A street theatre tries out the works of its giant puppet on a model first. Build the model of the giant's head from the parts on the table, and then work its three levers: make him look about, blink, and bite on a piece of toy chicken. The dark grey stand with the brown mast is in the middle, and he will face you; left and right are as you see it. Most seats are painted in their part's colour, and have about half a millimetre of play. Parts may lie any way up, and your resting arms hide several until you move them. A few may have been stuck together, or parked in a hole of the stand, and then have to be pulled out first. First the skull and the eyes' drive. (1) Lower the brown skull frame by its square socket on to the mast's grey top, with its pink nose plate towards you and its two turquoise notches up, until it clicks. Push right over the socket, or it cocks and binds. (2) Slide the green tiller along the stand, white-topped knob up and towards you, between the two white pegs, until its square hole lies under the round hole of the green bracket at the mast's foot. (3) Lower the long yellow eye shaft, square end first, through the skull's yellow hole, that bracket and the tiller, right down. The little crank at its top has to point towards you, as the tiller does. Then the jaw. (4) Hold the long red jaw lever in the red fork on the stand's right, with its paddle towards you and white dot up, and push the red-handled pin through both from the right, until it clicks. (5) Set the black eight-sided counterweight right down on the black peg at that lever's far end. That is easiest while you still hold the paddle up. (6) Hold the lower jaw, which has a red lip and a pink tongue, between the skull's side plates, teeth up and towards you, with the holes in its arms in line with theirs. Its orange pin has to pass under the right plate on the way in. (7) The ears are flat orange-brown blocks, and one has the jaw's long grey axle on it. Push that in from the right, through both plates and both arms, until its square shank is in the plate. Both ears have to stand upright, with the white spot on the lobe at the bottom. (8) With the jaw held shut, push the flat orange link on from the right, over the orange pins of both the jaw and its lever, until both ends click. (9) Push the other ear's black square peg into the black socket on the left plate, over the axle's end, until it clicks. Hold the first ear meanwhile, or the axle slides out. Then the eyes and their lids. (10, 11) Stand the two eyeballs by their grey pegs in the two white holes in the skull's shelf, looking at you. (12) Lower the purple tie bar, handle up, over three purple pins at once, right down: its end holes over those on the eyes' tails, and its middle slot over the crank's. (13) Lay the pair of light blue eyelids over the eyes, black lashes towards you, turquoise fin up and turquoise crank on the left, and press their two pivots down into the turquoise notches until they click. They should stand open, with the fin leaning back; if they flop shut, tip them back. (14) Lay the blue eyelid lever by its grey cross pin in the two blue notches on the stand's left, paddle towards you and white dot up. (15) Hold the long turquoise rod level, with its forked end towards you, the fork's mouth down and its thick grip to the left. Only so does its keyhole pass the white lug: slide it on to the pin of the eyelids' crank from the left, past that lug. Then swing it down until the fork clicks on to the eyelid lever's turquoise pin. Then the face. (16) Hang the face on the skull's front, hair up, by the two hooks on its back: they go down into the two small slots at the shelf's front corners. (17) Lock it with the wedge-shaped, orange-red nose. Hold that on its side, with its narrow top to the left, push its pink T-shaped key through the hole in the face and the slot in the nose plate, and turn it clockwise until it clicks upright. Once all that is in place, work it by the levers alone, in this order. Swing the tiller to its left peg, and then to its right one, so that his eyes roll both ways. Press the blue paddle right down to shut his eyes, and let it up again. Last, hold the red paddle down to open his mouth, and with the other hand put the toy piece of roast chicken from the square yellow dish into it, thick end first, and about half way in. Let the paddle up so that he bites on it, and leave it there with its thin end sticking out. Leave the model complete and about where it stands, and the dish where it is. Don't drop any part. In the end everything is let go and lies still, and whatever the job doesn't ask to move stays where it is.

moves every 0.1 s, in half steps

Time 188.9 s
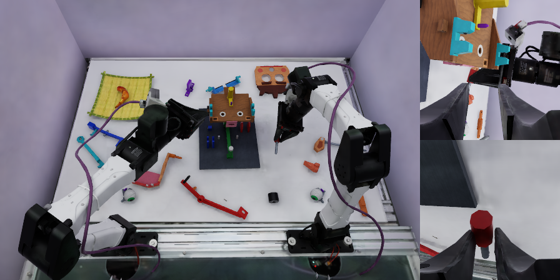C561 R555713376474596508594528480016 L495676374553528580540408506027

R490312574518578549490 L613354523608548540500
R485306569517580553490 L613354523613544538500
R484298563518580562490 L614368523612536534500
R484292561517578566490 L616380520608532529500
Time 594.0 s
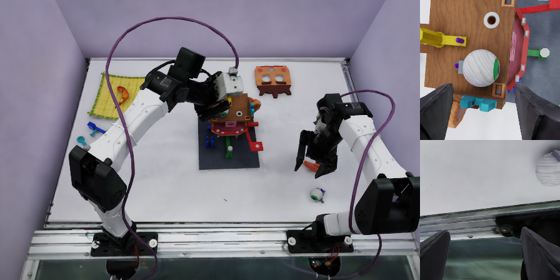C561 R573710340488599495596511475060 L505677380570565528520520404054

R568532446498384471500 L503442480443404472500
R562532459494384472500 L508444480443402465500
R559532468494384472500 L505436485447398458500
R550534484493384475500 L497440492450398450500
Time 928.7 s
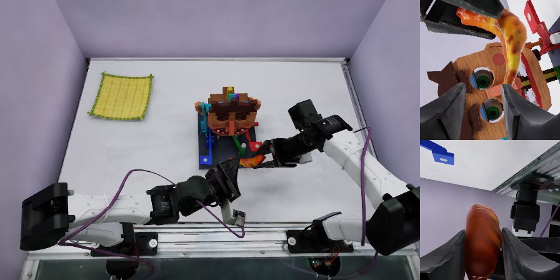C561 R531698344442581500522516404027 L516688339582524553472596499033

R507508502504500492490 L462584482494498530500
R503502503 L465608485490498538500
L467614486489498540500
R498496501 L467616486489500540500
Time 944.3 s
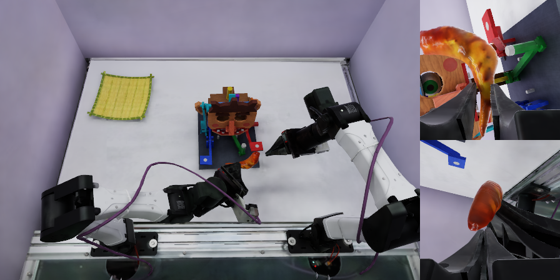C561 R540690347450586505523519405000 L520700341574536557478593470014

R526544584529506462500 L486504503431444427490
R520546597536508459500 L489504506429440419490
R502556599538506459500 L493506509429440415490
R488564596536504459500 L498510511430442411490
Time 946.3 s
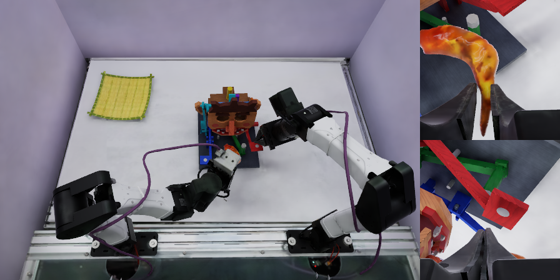C561 R537707368482592534531538413000 L516710347557526578581501441014

L497504503
hold
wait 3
R499506496
R498512494501502502500
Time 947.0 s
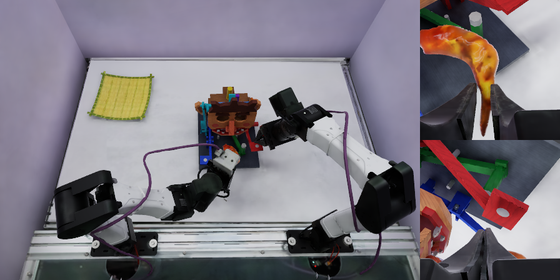C561 R537707368482592534531538413000 L515711348555526579582500443014

R498512494
R500514494
R499506496
R497504497505500502500
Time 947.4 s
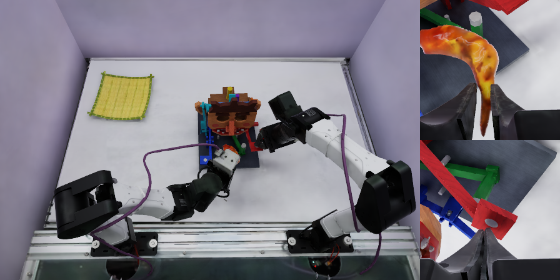C561 R537711367483593532531536412000 L515711348555526579582500443014

R498504494
R496502495507500502500
R496500495507500502500
R498500494507500502500
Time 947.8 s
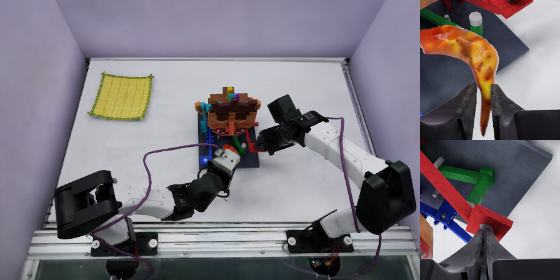C561 R537713366483593532531536412000 L515711348555526579582500443014

R500504494
R500504494
R500506494
R500506494
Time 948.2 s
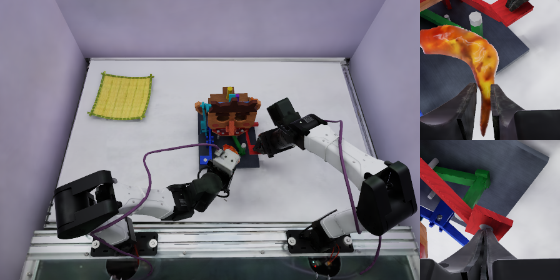C561 R537715365482593532532536412000 L515711348555526579582500443014

R502506493
R502506493
R500506494
R501504496
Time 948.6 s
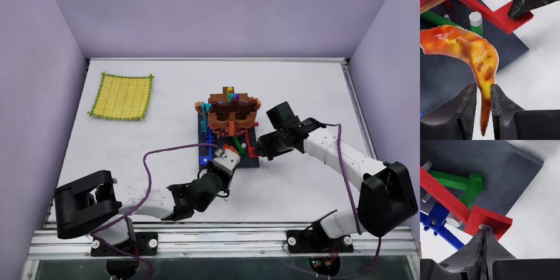C561 R537718364482593533531537412000 L515711348555526579582500443014

R501506496
R501506496
R501506496
R501506496
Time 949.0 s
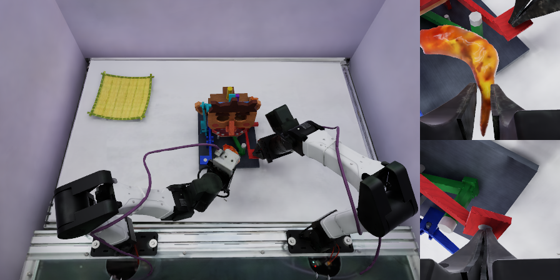C561 R537720363483593532531536412000 L515711348555526579582500443014

R501508496
R501508497
R501508497
R500506500
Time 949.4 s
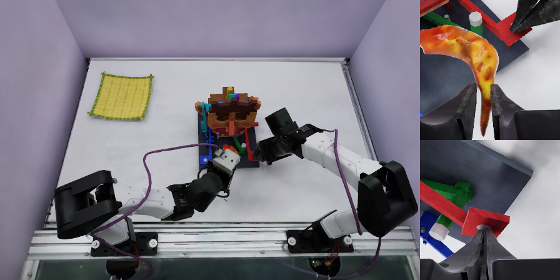C561 R537723362483593532531536412000 L515711348555526579582500443014

R500506500
R500508500
R500510500
R500510500
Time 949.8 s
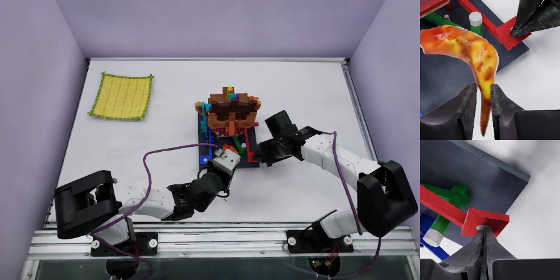C561 R537725362482593533531537413000 L515711348555526579582500443014

R500512500
R500514500
R500514500
R501516502
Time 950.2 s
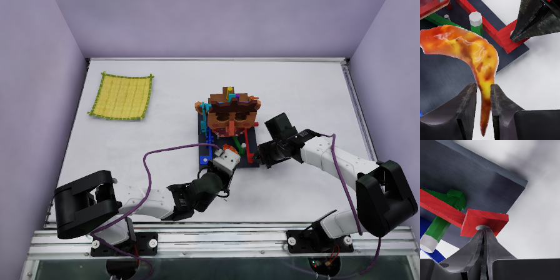C561 R537727361482592534531538413000 L515711348555526579582500443014

R499518503
R501520502
R499522503
R499520504
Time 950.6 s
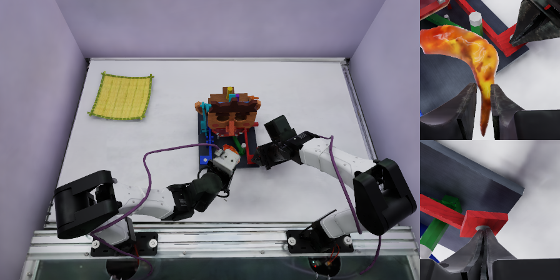C561 R537729361482592534531538413000 L515711348555526579582500443014

R499518504
R499520504
R499520504
R499518504
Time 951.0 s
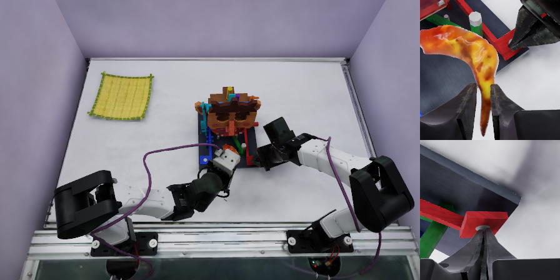C561 R537732361482592533531538413000 L515711348555526579582500443014

R500518506
R500518506
R500520506
R501522504
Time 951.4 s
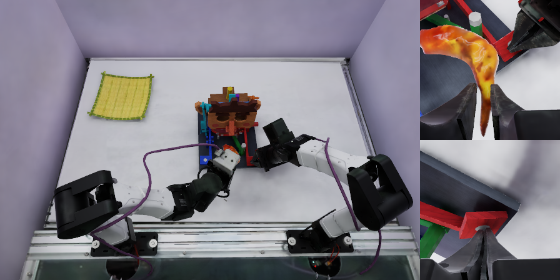C561 R537733362482592534531538413000 L515711348555526579582500443014

R500500500500500500500
hold
R500498500
R502498499
R502496499
R503494497
R503492497
R503492497
R503492497 L499500504499502504490
R501492496 L498500511497504510490
R501492496 L497500516497504514490
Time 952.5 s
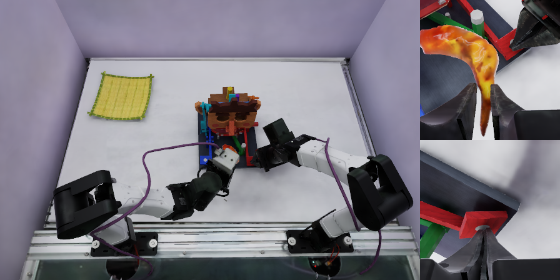C561 R537733361482592534531538413000 L514712349555528579582501442014

R501492497 L499498515497504514490
R502492499 L503494514498506511490
R501492502 L503498514497504510490
R499492504 L502496516498504507490
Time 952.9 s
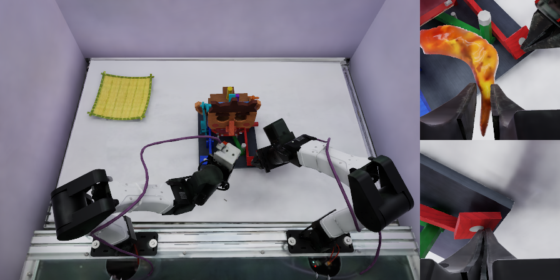C561 R537733360482593533531537412000 L514712351554532578581503442014

R498494505 L504492518
R498496505 L506492517
R498496505 L506494517
R498496505 L509494518
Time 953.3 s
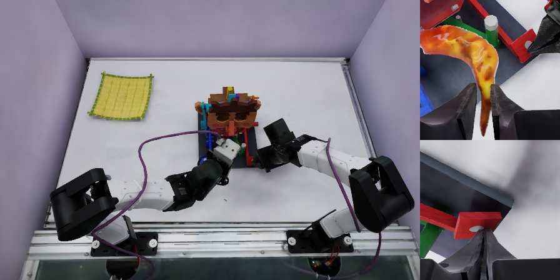C561 R537733360482593533531537413000 L513711354554533577581504442014

R498496505 L509496518
R498496505 L509496520
R498496505 L509500518
R498496505 L509502520
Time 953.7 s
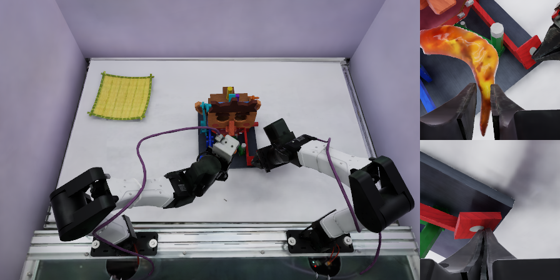C561 R537733361482593533531537413000 L513710356554533577581503441014

R497496503 L509502520
R497498503 L510502522
L512500521
L511498519
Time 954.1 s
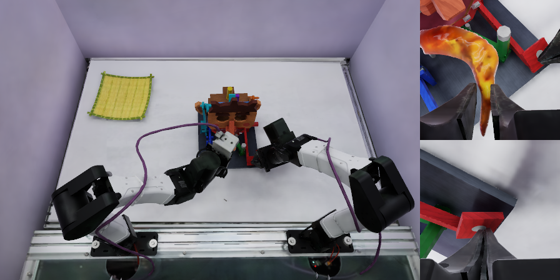C561 R537733361482593533531537413000 L512711359554534577581504441014

L512498521
L512496521
L513496523
L513496523
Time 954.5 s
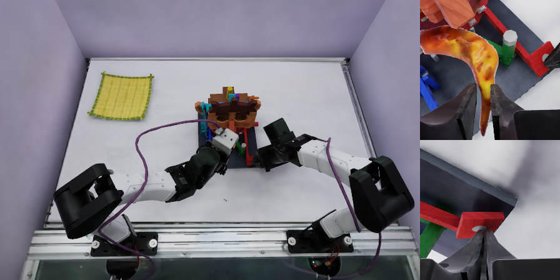C561 R537733361482593533531537413000 L512711361554535577581504441014

L514496521
L514494522
L514494522
L513492525
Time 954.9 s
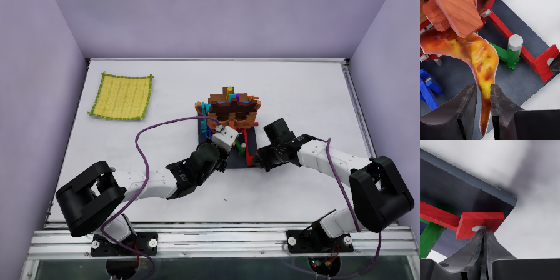C561 R537733361482593533531537413000 L512712364554535577581504441014

L514492527
L513492525
L513492525
L513490523506502498490
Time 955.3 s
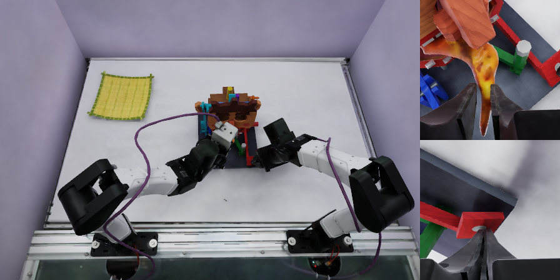C561 R537732361482593533531538413000 L512712367553536577581504441014

L513490525
L514490527
L514490522
L514490516
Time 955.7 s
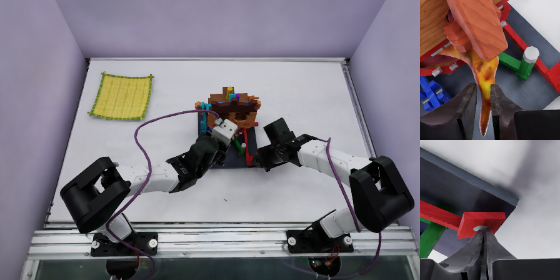C561 R537732361482592534531538413000 L511712369553536577581505442014

L515490512
L514488510
L514490510
L512490509
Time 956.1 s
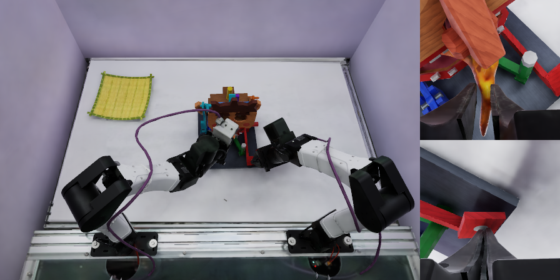C561 R537732361482592534531538413000 L513711370554535577581505441014

L508494506
L503496503
hold
hold
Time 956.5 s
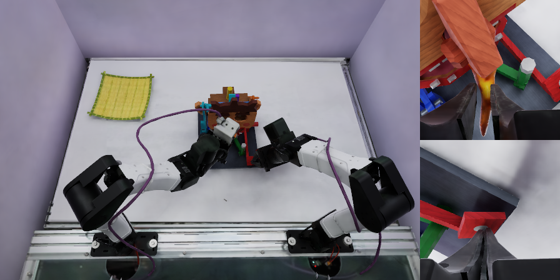C561 R537732361482592534531538413000 L513711371555533577580505441014

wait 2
L498496501
L500490500
L500490500
L497492499
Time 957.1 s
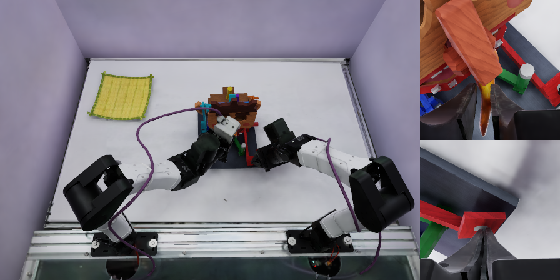C561 R537732361482592534531538413000 L514709371555532577581505441014

L496500495
L494504494
L494504494
L494502494
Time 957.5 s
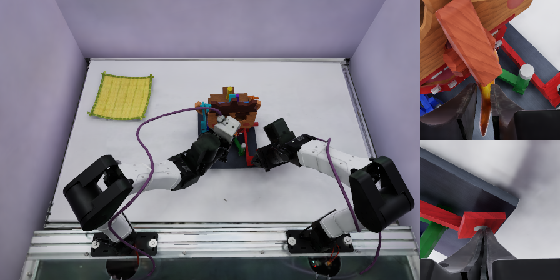C561 R537732361482592534531538413000 L514709371555532577581505441014

L494502494
L496498495
L497494497
L499496498
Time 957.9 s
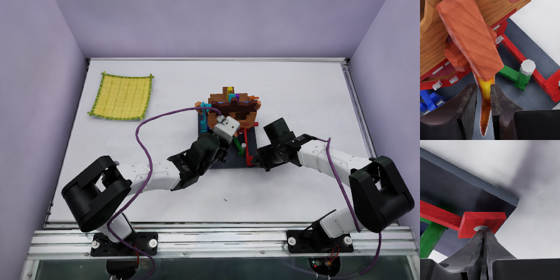C561 R537732361482592534531538413000 L513709371554533577581505441014

hold
hold
R504490494
R507480489497500497500
R506472487
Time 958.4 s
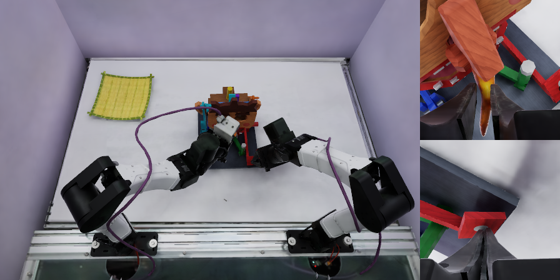C561 R537732361482592534531538413000 L513709371554533577581505441014

R506464487
R506464487
R507466485
R507468485
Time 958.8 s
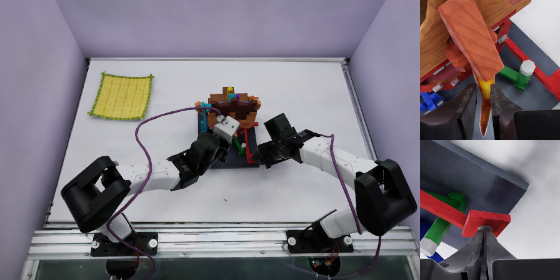C561 R537727362482592534531538413000 L513709371554533577581505441014

R507470485
R508468487
R508468487
R508468487
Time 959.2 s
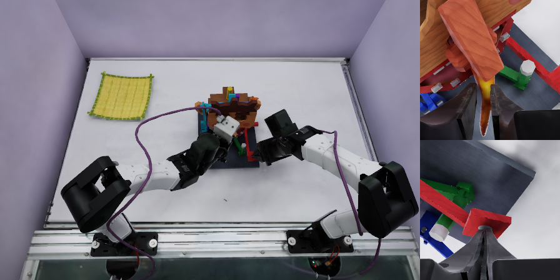C561 R536723362482592534531538413000 L513709371554533577581505441014

R509468488
R509470488
R510470488
R509470488
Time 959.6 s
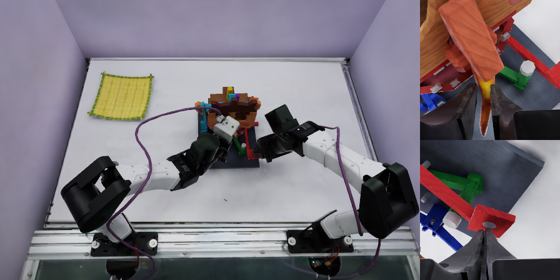C561 R536718363482592534531538413000 L513709371554533577581505441014

R509470488
R509470488
R509472490
R510474492496498499500
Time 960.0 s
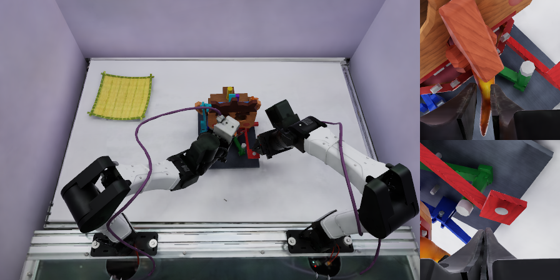C561 R535714365482592535531539413000 L513709371555533577581505441014

R511474494
R511476496
R511476496493498498500
R509478497493496498500
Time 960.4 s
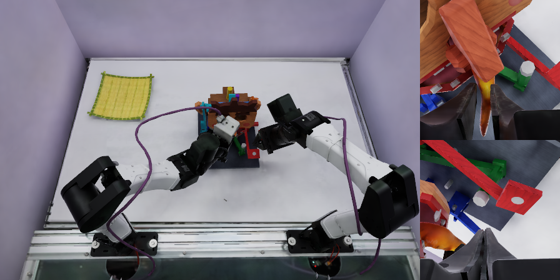C561 R535709367482591537530541414000 L513709371555533577581505441014

R509484497493496498500
R509494490493496498500
R507502485491496499500
R507506483490494497500
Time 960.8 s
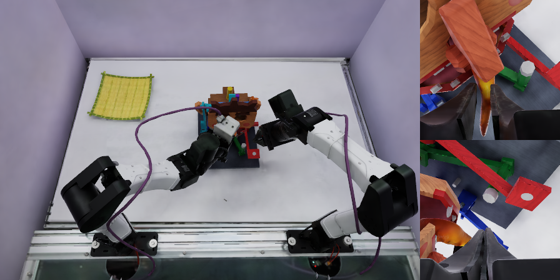C561 R536707368482591537529541414000 L513709371555533577581505441014

R507506483491494499500
R507506483493494498500
R507506483493496498500
R505504485494496500500
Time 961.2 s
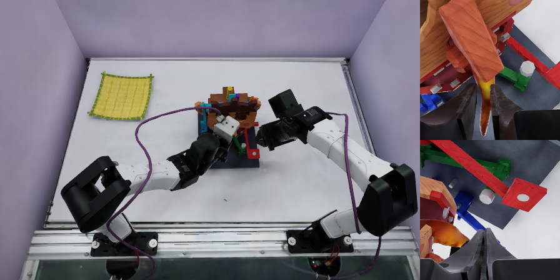C561 R536707368482592536531540413000 L513709371555533577581505441014

R502502487494496500500
R501500491
R500500494
hold
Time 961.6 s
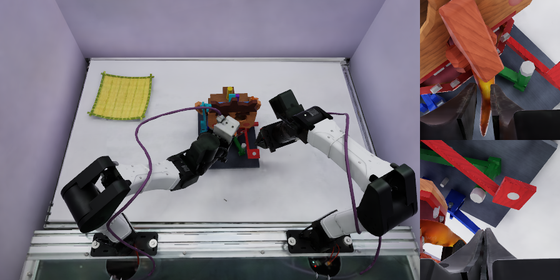C561 R537708366482593533532537413000 L513709371555533577581505441014

hold
R499498503
R499498503
R499498503
R499498503
hold
R499498503
R499498503
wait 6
L500502500500498500522
L500502500500498500522
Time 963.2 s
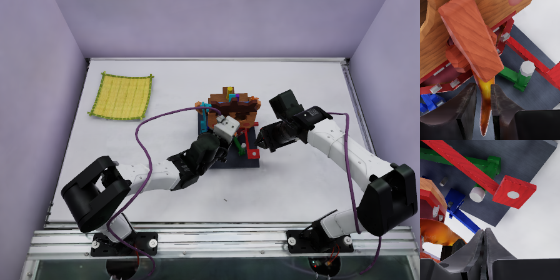C561 R537708366482593533532537413000 L513709371555533577581505441015

L498502501500498500520
L497496503
L496494501
L498494501
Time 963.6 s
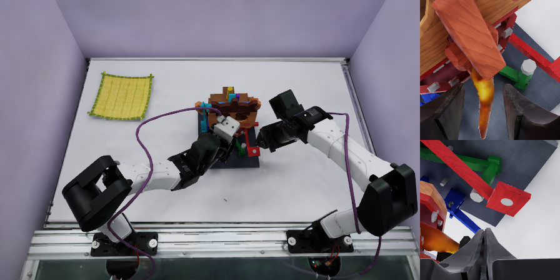C561 R536708366482593533532537413000 L513710371554534577581505441035

L498494501
L498496501
L500496500
L500496500
L500496500
L500496500
L502496499
L502496499
L500496500
L500496500
L500496500
L502496499
L500496500
hold
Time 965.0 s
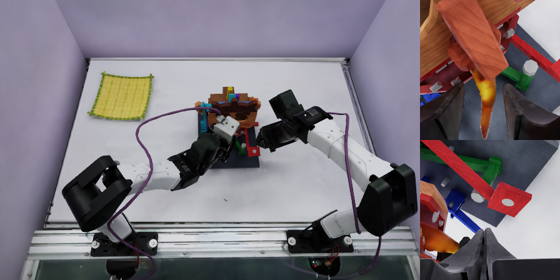C561 R536707366482593533532538413000 L513709371553533578581506442035

hold
hold
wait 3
R499480492493504511500 L488498483496500506500
R496460484488506519500 L476494468493498509500
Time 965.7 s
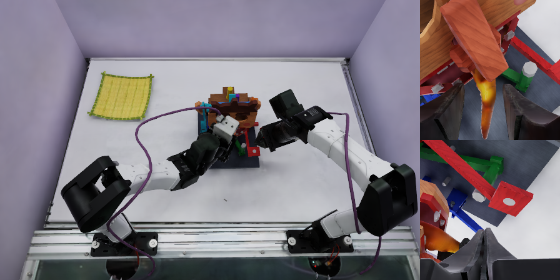C561 R536707366482592533532538413000 L513709371554533578581505442035

R534436488486526537500 L471466455489496500500
R572424487482544551500 L475448443486496490500
R597426480482554557500 L462464452473484472500
R594432471483552559500 L444492463459472457500
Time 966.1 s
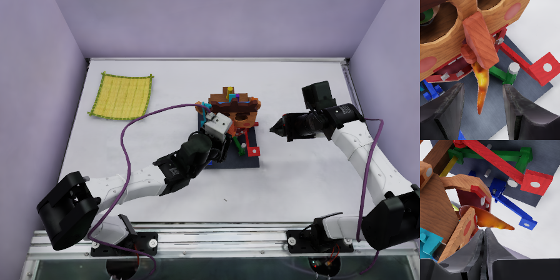C561 R549692370471586542500544410000 L509696364556528578582493444035

R558462460482536549500 L425518474446460443500
R534490458481522541500 L415530477438454435500
R504514464479508529500 L411526483435450426500
R491526469480500520500 L417516483437448420500
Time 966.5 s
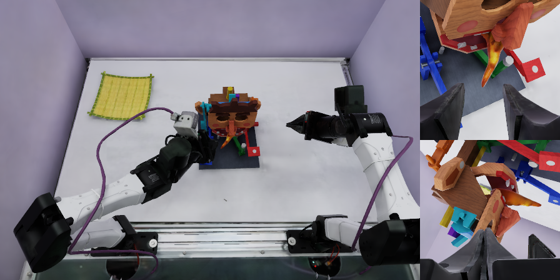C561 R557685368464581547480543412000 L497694361549528582582453468035

R487528475481498513500 L421518482440450415500
R487530477483496511500 L426524478439450413500
R490530478484496508500 L426530478444454416500
R490530478484496508500 L429530479448456419500
